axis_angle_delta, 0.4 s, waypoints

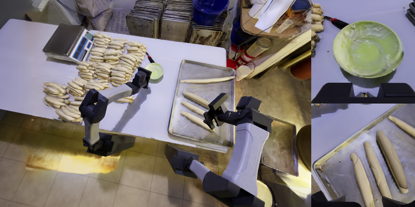R 283 -345 192, 31 42 -85, 78 -63 -2, 74. L 518 87 13, 75 -20 -63, -26 -97 0, 10. Camera 113 -75 794, 30 7 -95, 21 -98 -1

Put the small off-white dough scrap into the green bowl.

right position: 0.0 0.0 0.0; rotation: -0.22 0.23 0.95 0.4
left position: -1.5 0.5 3.3; rotation: -0.60 0.77 0.20 0.3; gripper: 0.6
